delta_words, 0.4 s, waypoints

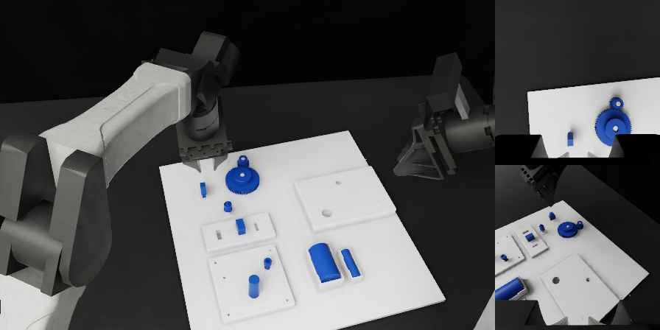R 241 574 520, -75 57 32, 39 0 92, 24. L -70 621 562, -3 89 46, 99 -4 15, 21. Camera 706, 0 74 67, 100 0 0

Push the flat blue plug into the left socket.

R right 0 L left 9 down 27 near 5 tipnear 4 ccw 1 tipleft 2 open 1
